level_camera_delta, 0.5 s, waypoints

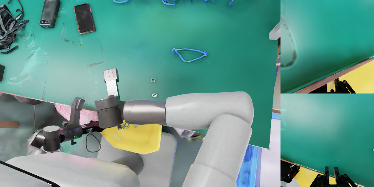R -162 825 133, -3 98 21, 99 0 14, 12. L -274 964 78, 63 73 26, 77 -55 -33, 14. Camera 873, -11 97 22, 99 12 0

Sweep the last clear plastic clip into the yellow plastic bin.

R578517604490509499501 L500500500500499500486
